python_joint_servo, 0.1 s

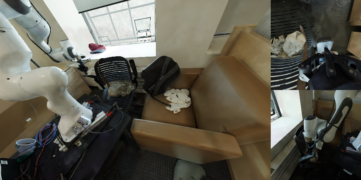R joints 45 20 4 -130 4 154 25, 354 423 80, -1 7 -100, -32 95 7, 0. Camera 15 -549 543, 52 48 -71, 52 -84 -18
arm.servo_j([0.785, 0.358, 0.074, -2.267, 0.077, 2.683, 0.442])
arm.gripper.move(0.000)

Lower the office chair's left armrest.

arm.servo_j([0.733, 0.367, 0.142, -2.363, 0.159, 2.779, 0.340])
